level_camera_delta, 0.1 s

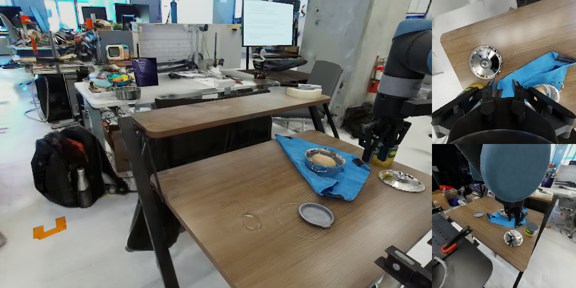R 408 283 570, 1 100 0, -95 1 -32, 42. Camera 340, 2 43 90, 100 -4 0

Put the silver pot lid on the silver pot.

R567509474499514501501
